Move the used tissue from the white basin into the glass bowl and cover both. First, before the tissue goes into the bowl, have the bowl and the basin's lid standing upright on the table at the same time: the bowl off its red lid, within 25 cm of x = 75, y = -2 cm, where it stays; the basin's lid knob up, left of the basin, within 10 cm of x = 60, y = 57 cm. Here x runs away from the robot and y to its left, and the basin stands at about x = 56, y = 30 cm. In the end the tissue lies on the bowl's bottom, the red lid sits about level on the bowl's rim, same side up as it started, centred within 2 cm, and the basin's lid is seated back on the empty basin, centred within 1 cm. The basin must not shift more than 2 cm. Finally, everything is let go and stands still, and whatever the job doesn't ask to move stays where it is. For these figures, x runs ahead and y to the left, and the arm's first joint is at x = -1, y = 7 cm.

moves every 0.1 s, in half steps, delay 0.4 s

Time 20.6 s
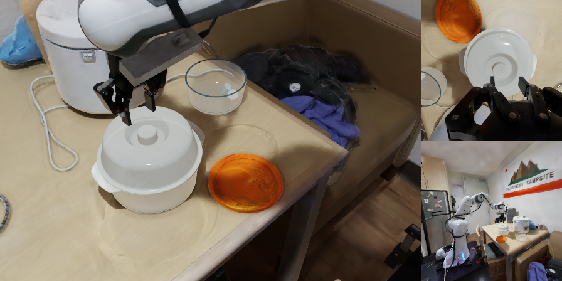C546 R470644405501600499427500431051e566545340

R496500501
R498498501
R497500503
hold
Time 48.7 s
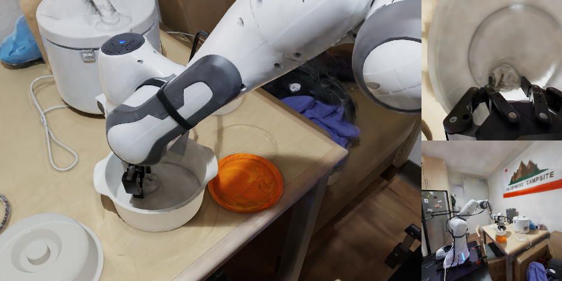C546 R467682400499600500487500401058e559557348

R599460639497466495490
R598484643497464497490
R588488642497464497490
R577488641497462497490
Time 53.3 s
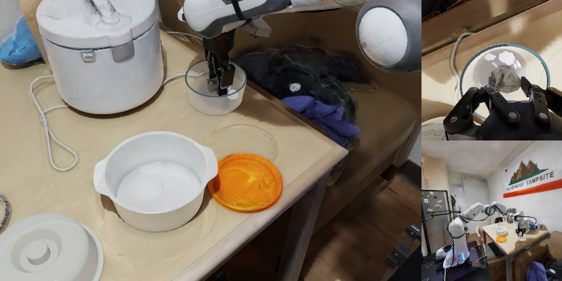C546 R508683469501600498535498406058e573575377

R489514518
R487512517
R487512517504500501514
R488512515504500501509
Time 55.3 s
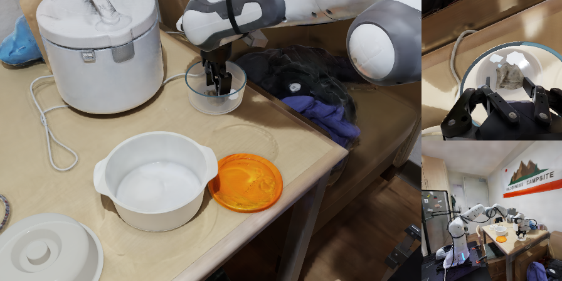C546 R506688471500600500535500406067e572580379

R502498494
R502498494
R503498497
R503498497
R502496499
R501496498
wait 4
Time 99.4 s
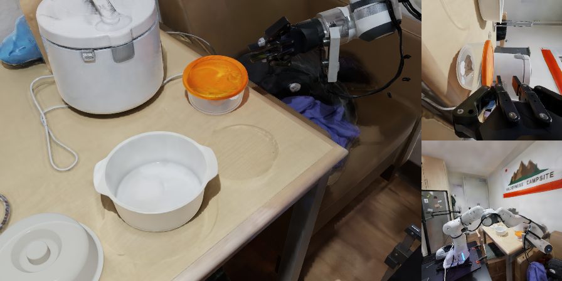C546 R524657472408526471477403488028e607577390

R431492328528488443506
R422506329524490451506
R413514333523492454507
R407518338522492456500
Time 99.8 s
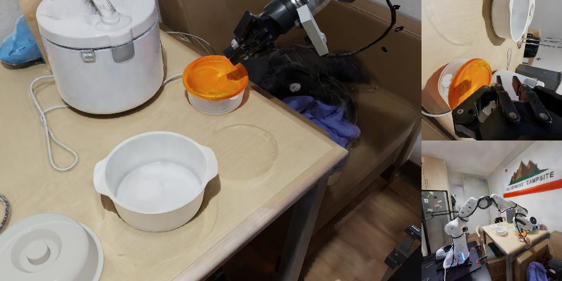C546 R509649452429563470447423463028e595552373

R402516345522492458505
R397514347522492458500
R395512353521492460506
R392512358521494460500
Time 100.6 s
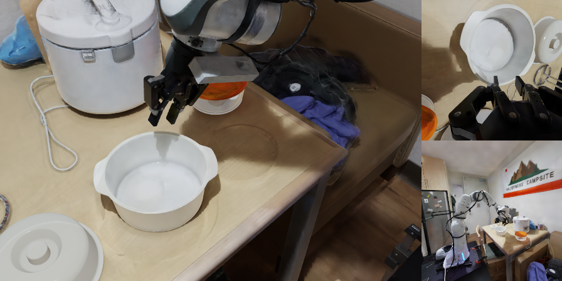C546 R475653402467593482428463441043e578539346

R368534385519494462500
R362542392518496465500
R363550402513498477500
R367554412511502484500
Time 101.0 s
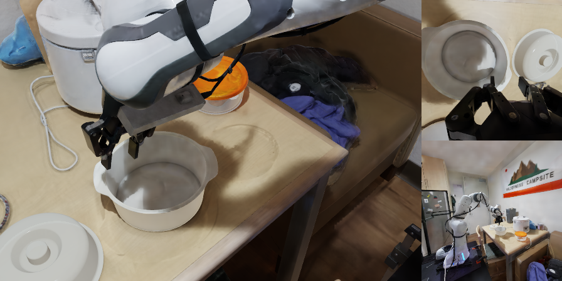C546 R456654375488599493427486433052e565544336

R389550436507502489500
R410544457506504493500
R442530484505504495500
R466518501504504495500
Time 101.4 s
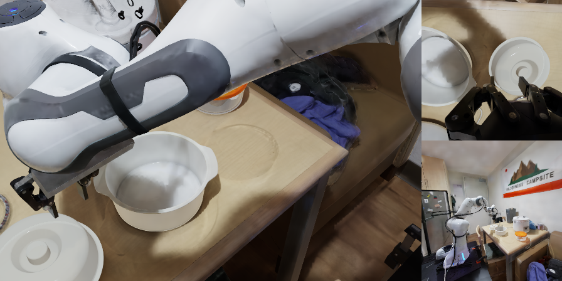C546 R440658358497600497428496431052e554554331

R485508510504502495500
R495504511504502493500
R500502508504502495500
R500504506504502495500
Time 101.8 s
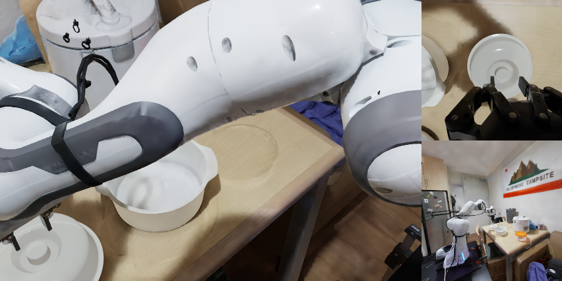C546 R429663351498600498428497431052e546565328

R501506504
R499506502
R498504499
hold
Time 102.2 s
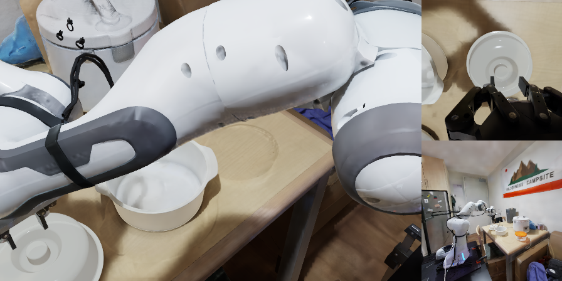C546 R429662352499600499427498431052e544568328

hold
hold
hold
hold
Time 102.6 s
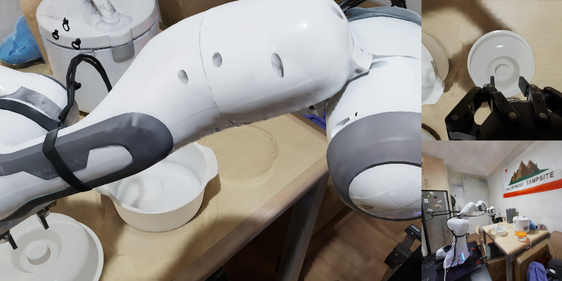C546 R428663353500600500427500432052e544570328

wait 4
R504520499
R502542499
R502560499
R500572500
R496566499
R494554500
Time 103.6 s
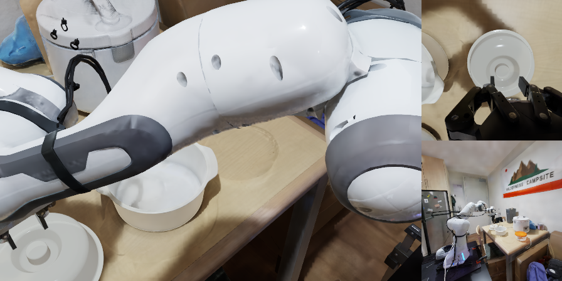C546 R429664353501600500427501432052e543571328

R494542500
R494534500
R494522500
R494514500
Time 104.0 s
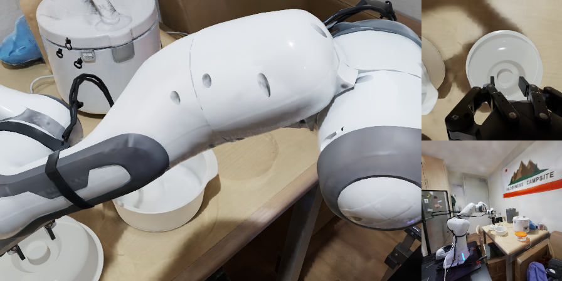C546 R430674353502600500427501432052e542574328

R494508500
R494506498
R496506499
R499506498
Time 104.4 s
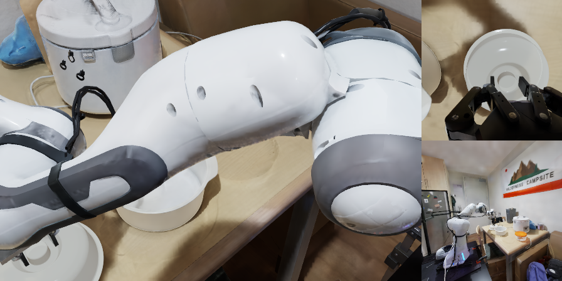C546 R429677353502600500427501432052e541575328

hold
hold
hold
hold
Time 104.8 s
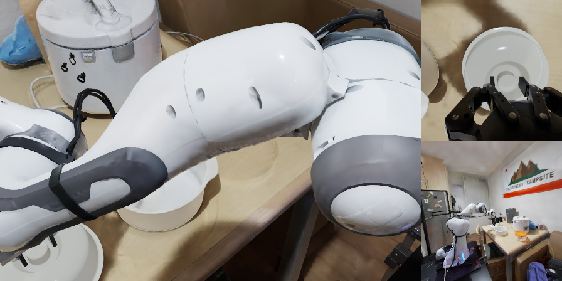C546 R429678353500600501427501432052e541576328

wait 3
R501498498498500499460
R500498500498500499460
R500498500498500499460
R500498500498500499460
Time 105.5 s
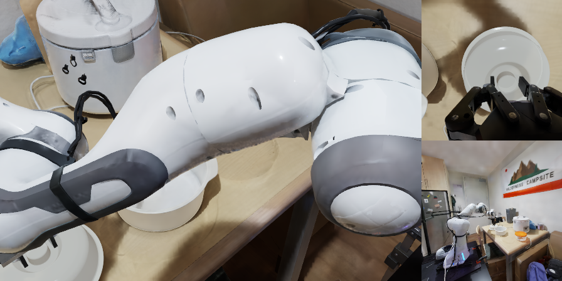C546 R429678353500600501427500432052e541576328

R500498500498500499462
R500498500498500499462
R500498500498500499462
hold
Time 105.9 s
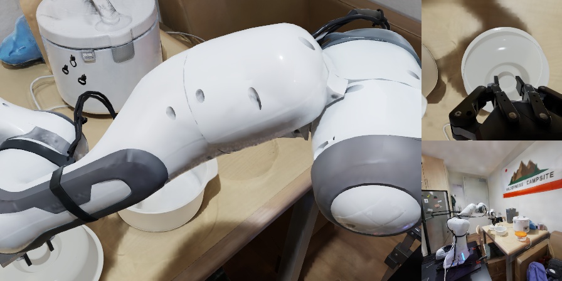C546 R429678353500600500427500432038e541576328

hold
hold
hold
hold
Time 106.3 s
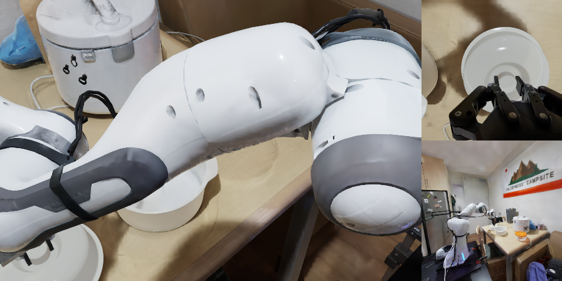C546 R429678353500600500426500432038e541576329

hold
hold
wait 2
R498470501
R498442501
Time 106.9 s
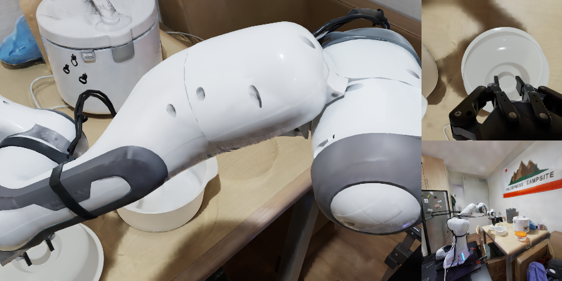C546 R429678352500600499427500432038e541576329

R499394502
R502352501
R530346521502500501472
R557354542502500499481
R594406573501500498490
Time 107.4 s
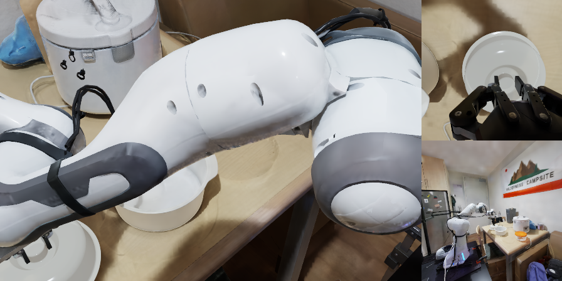C546 R428673352500600499427500432028e542573329

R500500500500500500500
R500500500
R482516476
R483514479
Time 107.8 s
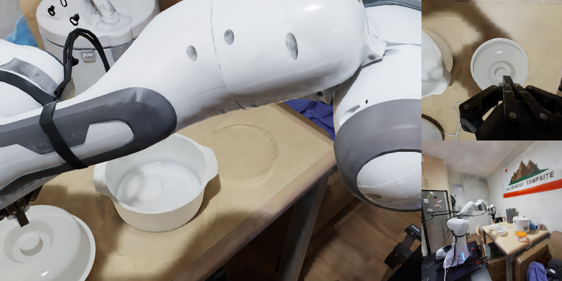C546 R430650356499600499427499431000e546566329

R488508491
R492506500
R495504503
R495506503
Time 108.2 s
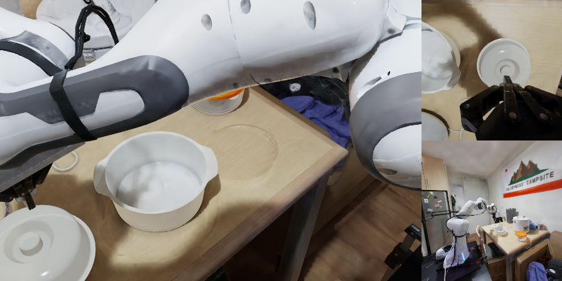C546 R431649357499600498428498431000e548562330

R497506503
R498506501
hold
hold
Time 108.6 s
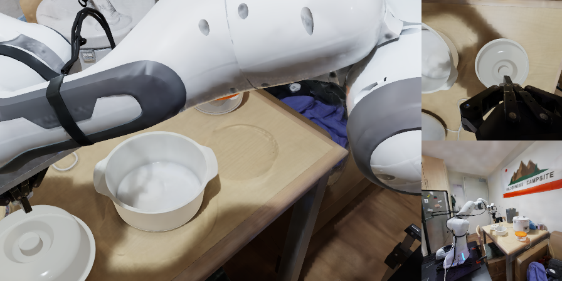C546 R430649356499600498428498430000e547563330

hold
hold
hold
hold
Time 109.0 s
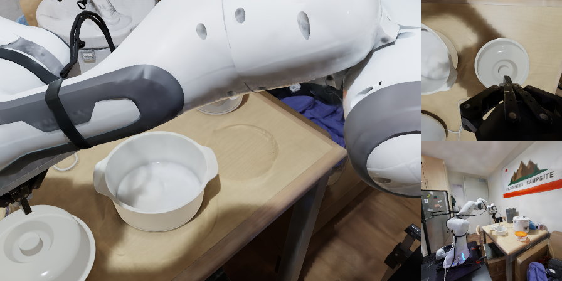C546 R430650356499600498427498431000e547564330

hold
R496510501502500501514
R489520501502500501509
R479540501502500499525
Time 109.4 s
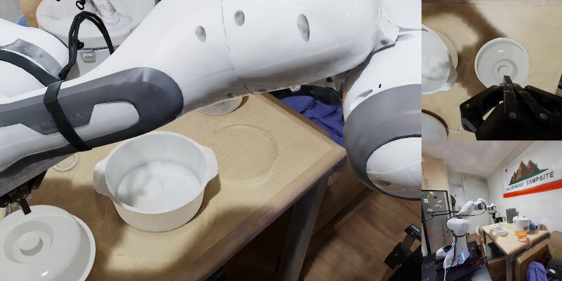C546 R430650356499600499427498432000e546564329

R468556502502500499516
R462566502504500499539
R460570502504500499530
R464558503504502499522
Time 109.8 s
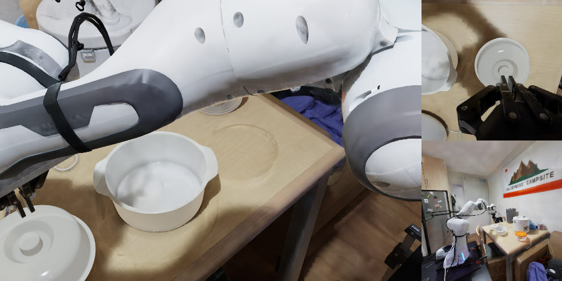C546 R429651356499600499427499432013e545566329

R470544504502502499512
R478522506
R486508506
R490500508
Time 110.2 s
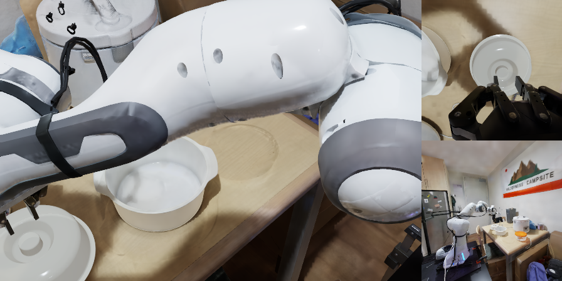C546 R425661355500600500427500432049e542574329

R496496507
R498498506
R500500506
R501502504
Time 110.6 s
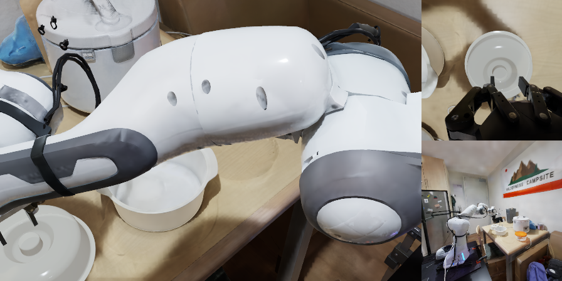C546 R423665355500600500426500432051e540581330

R501502504
hold
hold
hold
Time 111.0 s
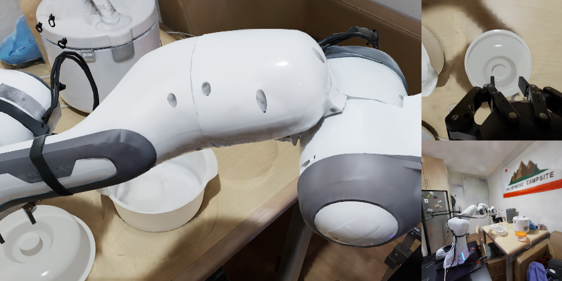C546 R422664356500600501426501432051e539582330

hold
hold
hold
hold
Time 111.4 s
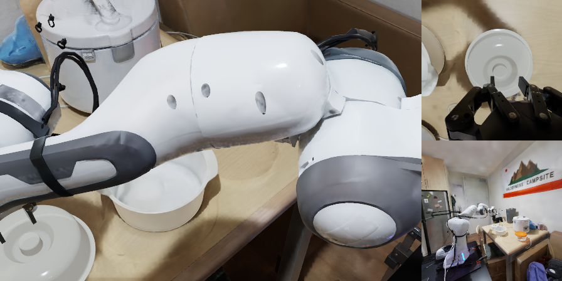C546 R422664356500600501426501433051e539583330

hold
R504516501
R509534505498496499500
R511550505
R509558505
R503556503
R500552500
R498544499499496504500
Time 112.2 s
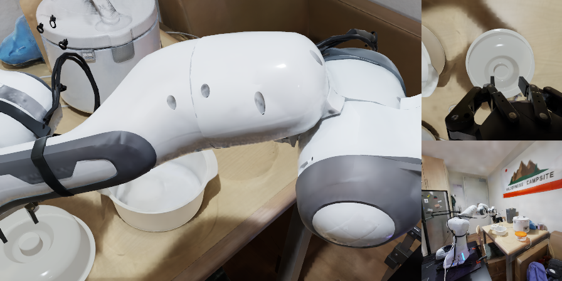C546 R423667357501600501426502433051e539584330

R498538499499496504500
R498526499499496504500
R498514499499496504500
R498506499499496504500
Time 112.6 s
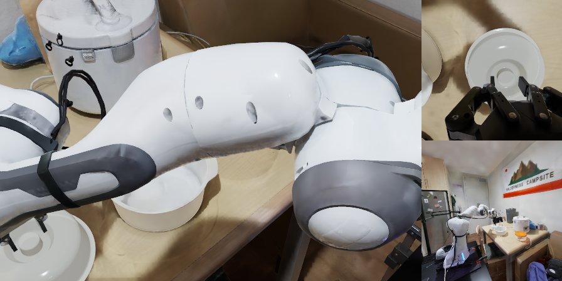C546 R424675357502600501426502433051e539586330

R498504499499496504500
hold
hold
hold
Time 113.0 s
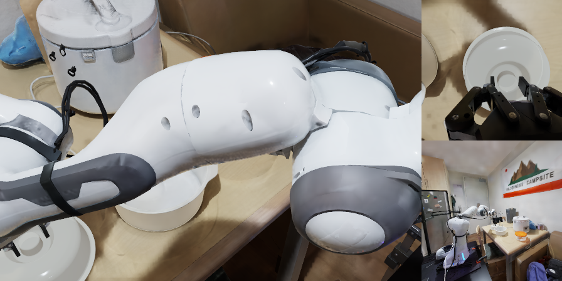C546 R424677357502600501426502433051e538587330

hold
R504494499
R505492497
R503494497
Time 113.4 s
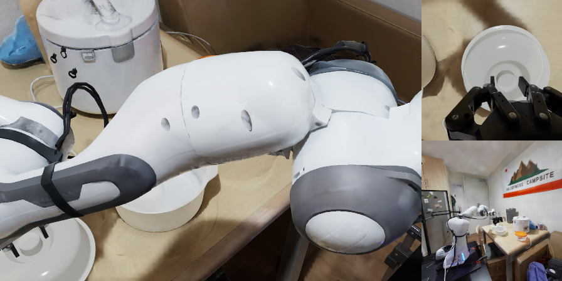C546 R424679358500600501427501432051e539587331

R502496499
hold
hold
hold
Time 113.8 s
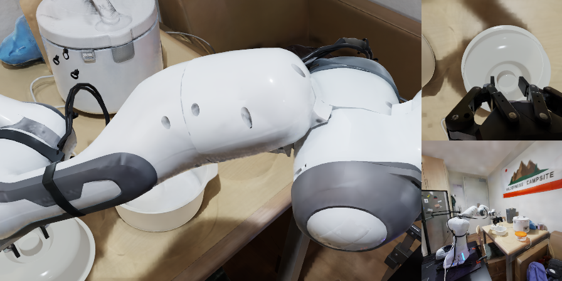C546 R424678358500600501427500432051e539586331

hold
hold
hold
R498500499500500500460
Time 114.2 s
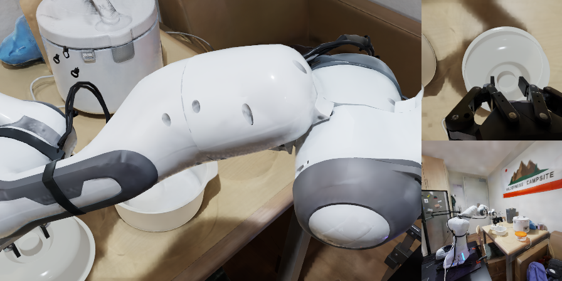C546 R424678357500600500427501432051e539585331

R498500499500500500460
R498500499500500500460
R498500499500500500461
R498500499500500500462
R498500499500500500462
R498500499500500500462
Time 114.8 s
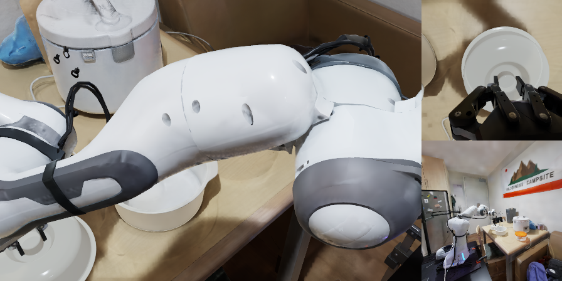C546 R424678357500600500427501432038e539585331

hold
hold
hold
hold
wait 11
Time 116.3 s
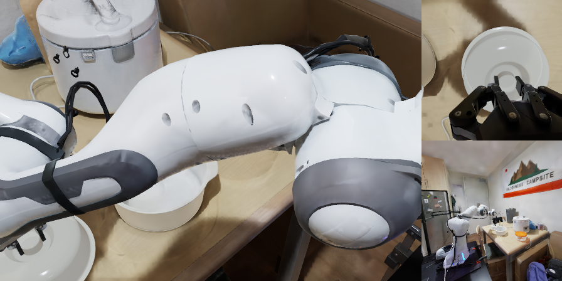C546 R424678357500600500427500432038e539585331

R502470499
R507440496
R512398493
R521362491
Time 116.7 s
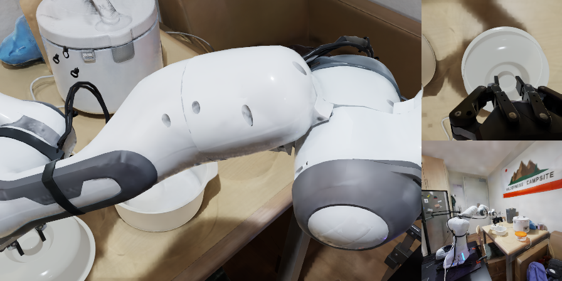C546 R424677357500600500427500432038e539584331

R544348500
R564348509
R605394541
R639438569
R664476589
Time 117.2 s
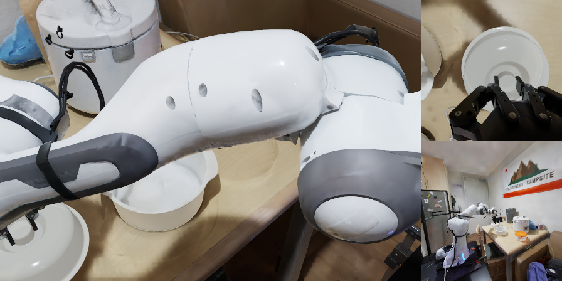C546 R423663357498600500427499431038e541578330

R676496598
R680502593
R680500585
R676496577
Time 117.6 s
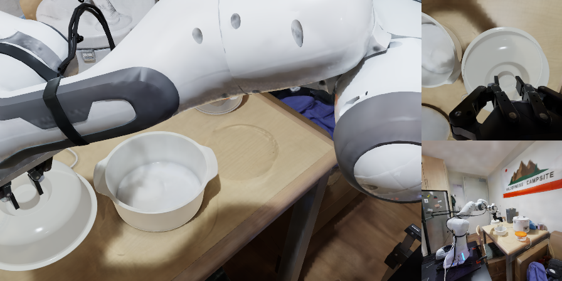C546 R434649366500600502427501432038e548563332

R671492572
R650496558
R629500544
R590514518
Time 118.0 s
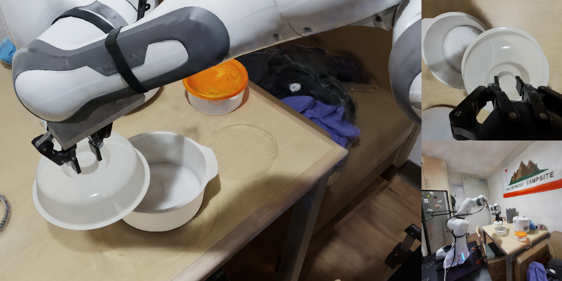C546 R455650384502600501427502432038e559549336

R558526499
R533522486
R519512482
R515502483
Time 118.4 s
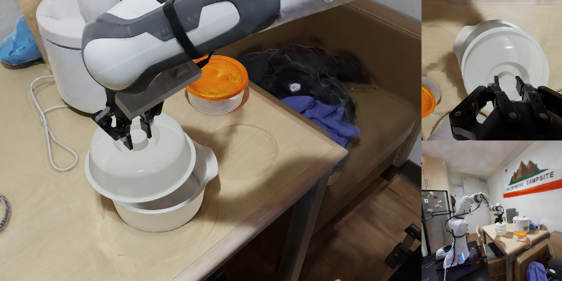C546 R473651396502600500426502432038e567542338

R511496484
R510494486
R510494486
R512494485
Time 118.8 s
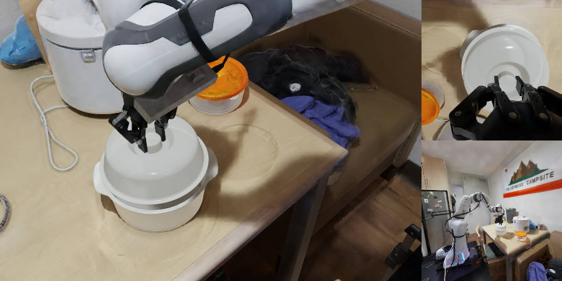C546 R476654396502600500427502432038e569541338

R512496487
R511498491
R507500498
hold
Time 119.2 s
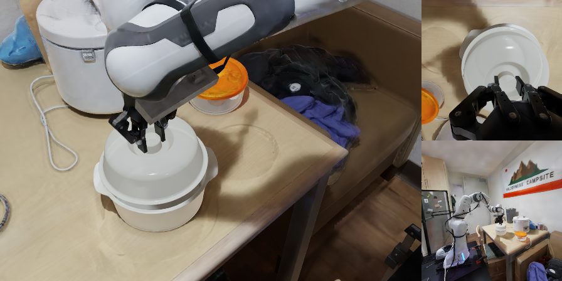C546 R476654395500600501427501432038e570540337

R499502504
R496502505
R496502505
R496502505
